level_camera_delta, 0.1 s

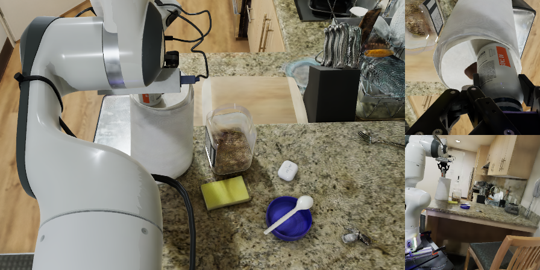R -108 558 570, -1 94 34, -100 0 -3, 50. Camera 903, 1 80 61, 100 -1 0

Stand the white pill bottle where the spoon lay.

R503478497500500500460
